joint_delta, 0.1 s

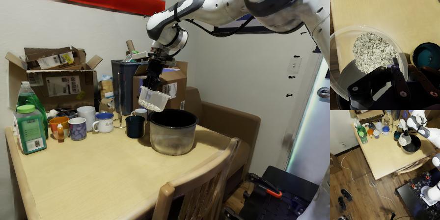R joints -25 39 18 -76 10 105 91, 695 -55 237, -7 38 -92, 96 -23 -17, 7. Camera 112 493 456, 62 -72 -33, -74 -67 6

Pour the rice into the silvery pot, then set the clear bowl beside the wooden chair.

R467484521459553538438493
